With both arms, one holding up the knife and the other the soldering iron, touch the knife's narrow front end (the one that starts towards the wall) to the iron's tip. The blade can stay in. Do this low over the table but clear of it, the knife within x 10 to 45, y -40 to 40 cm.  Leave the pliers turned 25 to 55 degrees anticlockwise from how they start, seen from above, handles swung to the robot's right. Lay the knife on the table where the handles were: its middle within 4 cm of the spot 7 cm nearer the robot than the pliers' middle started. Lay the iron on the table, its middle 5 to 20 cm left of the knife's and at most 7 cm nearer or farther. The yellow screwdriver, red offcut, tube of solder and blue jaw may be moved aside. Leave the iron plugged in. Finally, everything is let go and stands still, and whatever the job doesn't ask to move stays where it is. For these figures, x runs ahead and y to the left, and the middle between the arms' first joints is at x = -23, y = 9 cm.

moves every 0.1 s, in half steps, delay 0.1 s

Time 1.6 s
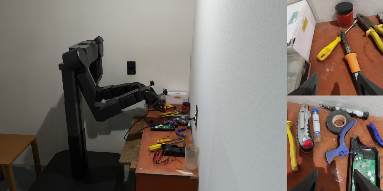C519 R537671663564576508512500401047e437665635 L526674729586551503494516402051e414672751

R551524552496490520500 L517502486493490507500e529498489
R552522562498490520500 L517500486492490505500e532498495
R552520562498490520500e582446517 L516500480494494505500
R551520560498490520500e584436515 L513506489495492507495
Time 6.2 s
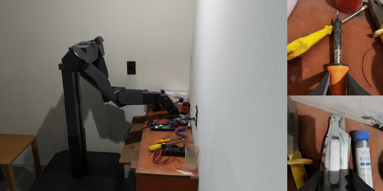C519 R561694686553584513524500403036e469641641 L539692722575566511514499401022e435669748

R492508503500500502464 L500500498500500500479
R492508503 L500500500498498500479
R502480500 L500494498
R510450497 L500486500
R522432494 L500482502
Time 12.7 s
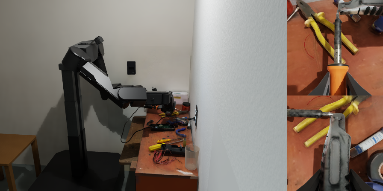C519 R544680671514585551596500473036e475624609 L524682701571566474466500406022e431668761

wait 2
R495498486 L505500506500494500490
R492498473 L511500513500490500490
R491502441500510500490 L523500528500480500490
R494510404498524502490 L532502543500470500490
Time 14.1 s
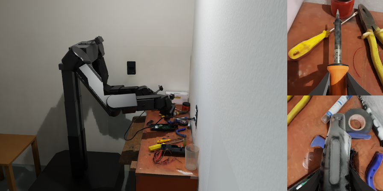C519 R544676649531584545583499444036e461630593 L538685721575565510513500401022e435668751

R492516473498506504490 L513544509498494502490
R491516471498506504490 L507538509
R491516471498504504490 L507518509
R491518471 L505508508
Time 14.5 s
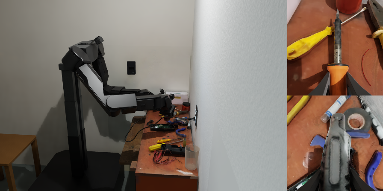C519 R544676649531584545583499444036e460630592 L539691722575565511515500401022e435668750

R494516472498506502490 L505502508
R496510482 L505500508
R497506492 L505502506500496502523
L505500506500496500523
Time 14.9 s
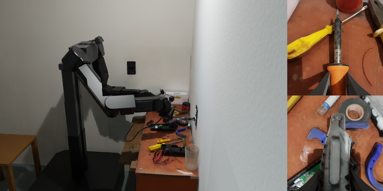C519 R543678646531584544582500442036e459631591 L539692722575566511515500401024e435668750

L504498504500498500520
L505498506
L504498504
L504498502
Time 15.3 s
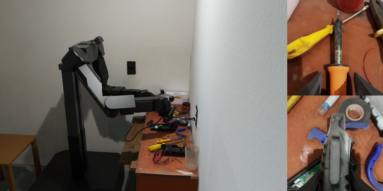C519 R543678646531584544582500442036e459631591 L539692722575566511515500401044e435668749

hold
L498488500
L496474500
L498456500500500496511
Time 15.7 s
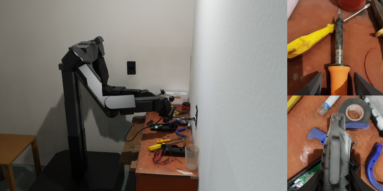C519 R543678646531584544582500442036e459631591 L539692722573567512516500401044e436668749

L500450498499500494511
L500456498502502496506
L500464498e512494517
L500468496e510494517
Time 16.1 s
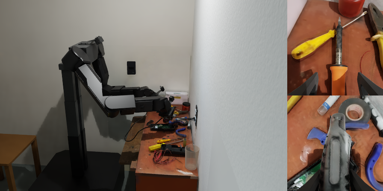C519 R543678646531584544582500442036e459631591 L538685722573567512517499401054e436668749

L502472504504502496519
L502476504502500496519
L500476502502502496511
L500474502
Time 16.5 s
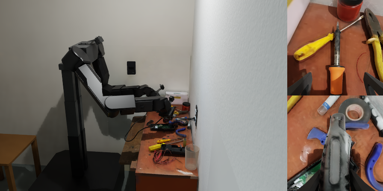C519 R543678646531584544582500442036e459631591 L538682721573567511517499401072e437668750

L500478504
L502484504
L502488504
L500492504
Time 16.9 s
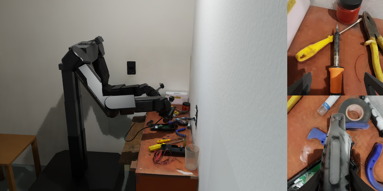C519 R543678646531584544582500442036e459631591 L538680721574567511517498401072e438668751

L500492504
L500492504
L500494504
hold
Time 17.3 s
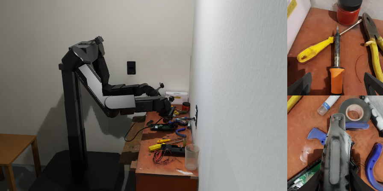C519 R543678646531584544582500442036e459631591 L538679722574566511516499401072e438667751

hold
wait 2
L503502492498500502500e510498499
L515508467493504509500e532490497
L531514437487512517500e562476495
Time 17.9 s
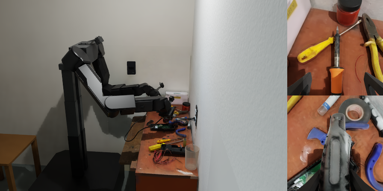C519 R543678646531584544582500442036e459631591 L538679720574567510515498401072e440666751

L539522418488514525500e590462492
L539528414491514531500e606448491
L537528418493514537500e614434490
L535524441500510540500e615420488
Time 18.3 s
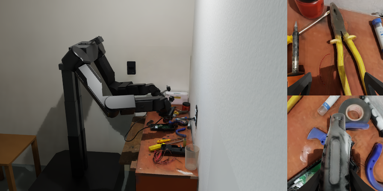C519 R543678646531584544582500442036e459631591 L544682702560580494506488401072e457658750

L535516467505504540500e609410488
L533510491507496538500e599406489
L529502511509492533500e584410491
L527496528513490529500e566420492
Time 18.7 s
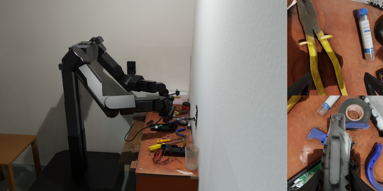C519 R543678646531584544582500442036e459631591 L549683693535593491507488401072e477641748

L521494532510488521500e546436494
L514498525505490514500e526460496
L505504516505496506500e510486497
L499510508
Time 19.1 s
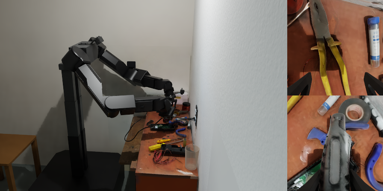C519 R543678646531584544582500442036e459631591 L553680697524597497513494401072e486630747

L496510504
L496510502
L496510502
L498508502
L498506500
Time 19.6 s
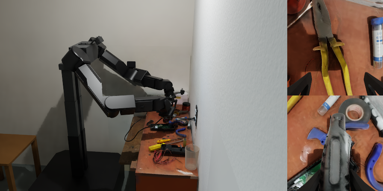C519 R543678646531584544582500442036e459631591 L553681697523597498513495401072e486630747

L498504498
L496502496
L498502496
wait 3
L502516500499498506500
L504530500499498510500
L506542501499496512500
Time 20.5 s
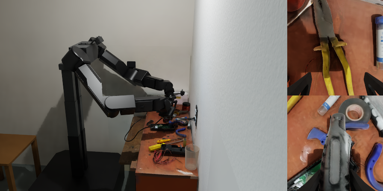C519 R543678646531584544582500442036e459631591 L553684698520598498514495401072e486630746

L510538495497496512500
L512526497497496508500
L514514501499498506500
L512506499
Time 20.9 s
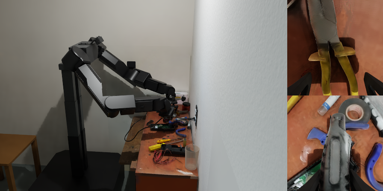C519 R543678646531584544582500442036e459631591 L553692699512599497515495401072e487629742

L510504495498498504500
L507498489
L507492491
L505492493
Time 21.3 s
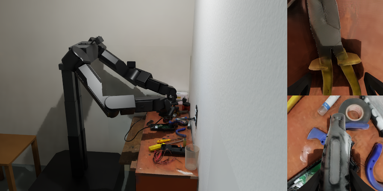C519 R543678646531584544582500442036e459631591 L554694699510600497516496401072e488628739

L505492493
L505492492498500498460
L505492493498500498460
L503492492498500498460
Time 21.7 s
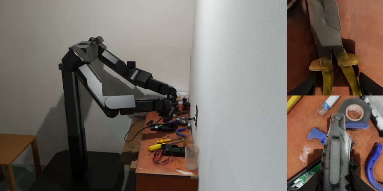C519 R543678646531584544582500442036e459631591 L555694699510599497516495401047e488628739

L504494496500500498460
L504494496500500498460e506490499
L504494496500500498460
L502490500504498498490
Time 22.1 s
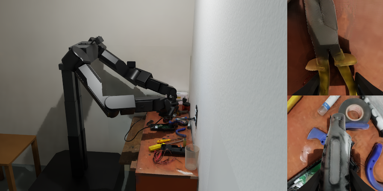C519 R543678646531584544582500442036e459631591 L555694698510599496517494402047e488627739

L498486496502490500490
L490486481498482498490
L487486467498478496490
L482492453496476498490
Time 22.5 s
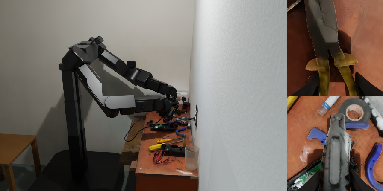C519 R543678646531584544582500442036e459631591 L554693699510600500528497404047e488627738

L474502452496472500490
L470508460496470502490
L471510468496470502490
L472514474498472504490
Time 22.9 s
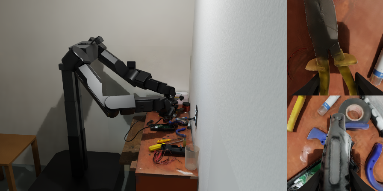C519 R543678646531584544582500442036e459631591 L551690692513599500548494412047e487628731

L472516474498476504490
L476516478498484504490
L480516482496488504490
L483518489498490504490
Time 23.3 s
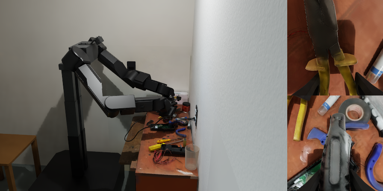C519 R543678646531584544582500442036e459631591 L549691688513599503561494421047e486629725

L483520489498492504490
L483516491498496504490
L485512491
L490510495
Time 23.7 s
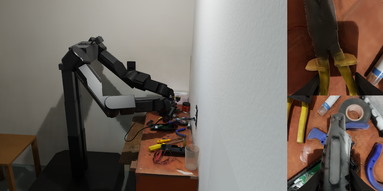C519 R543678646531584544582500442036e459631591 L548692688512599503564495423047e485629724

L490510495
L488510495498498502524
L488510495498498502524
L493506495500500500522e502498504
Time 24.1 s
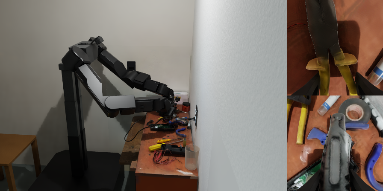C519 R543678646531584544582500442036e459631591 L548692687512599502564494424065e485629723

L492508497500500502505e502498504
L501502512
L499504506
L498504502
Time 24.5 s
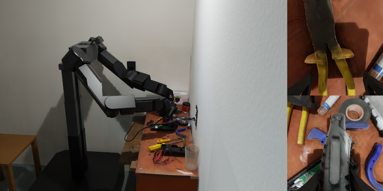C519 R543678646531584544582500442036e459631591 L547693686512599502564494423070e485629723

L498488502
L498474502
L506448501500508496500
L506432503500512496500
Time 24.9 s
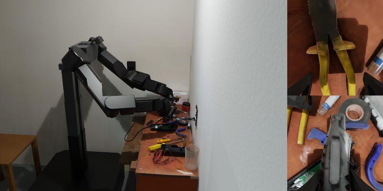C519 R543678646531584544582500442036e459631591 L544691685508600501564495423070e486628724

L517432509503518492500
L520438504503524490500
L516452503503522492500
L513466507503516494500
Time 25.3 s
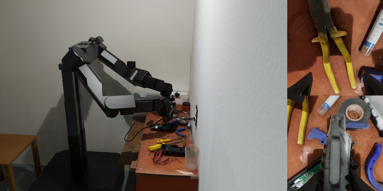C519 R543678646531584544582500442036e459631591 L543680685509600500553495415070e489625730

L511478507502506496500
L513484507
L510488505
L510488505
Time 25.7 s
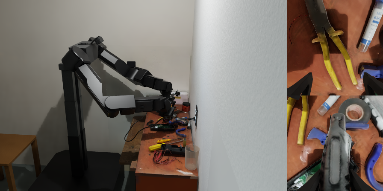C519 R543678646531584544582500442036e459631591 L544679685509600500550495414070e490623732

L510488505
L510488505
L508492505
L504496504
hold
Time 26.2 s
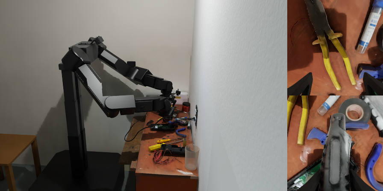C519 R543678646531584544582500442036e459631591 L545678685510599500550495414070e490623732

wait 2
L502500498500504498500e498502502
L497504490496510496500e492514505
L490512479490516495500e483534510
L481522470485522493500e469556515
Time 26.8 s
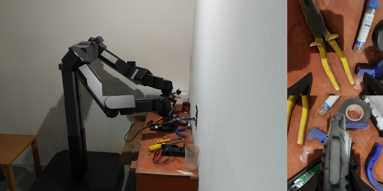C519 R543678646531584544582500442036e459631591 L546676684514599498545492411070e489624733

L469534465481526492500e453578518
L467530467477528488500e442588523
L470516477474528482500e432592528
L473502492476524474500e421594533
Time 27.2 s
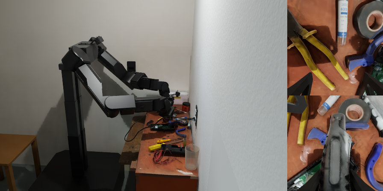C519 R543678646531584544582500442036e459631591 L544678678523596483524477406070e481637737

L473494510477520470500e409594534
L471486535483518467500e398592533
L473480563489512465500e391586534
L469478585495506464500e383578534
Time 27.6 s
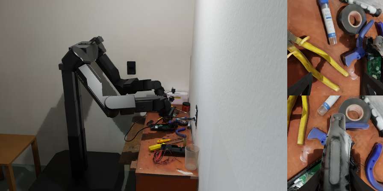C519 R543678646531584544582500442036e459631591 L541674681542585468500464407070e465653743

L463478608503500464500e378568533
L454478620509496467500e376558531
L449480629517494470500e380548529
L445480627522494474500e386536524
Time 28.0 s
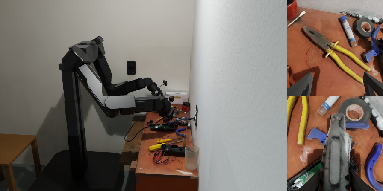C519 R543678646531584544582500442036e459631591 L536669702563573472488473405070e443665749

L440484622524492478500e393528521
L439488610525490484500e403520521
L444494591521492490500e421512517
L456496568517494492500e439508511
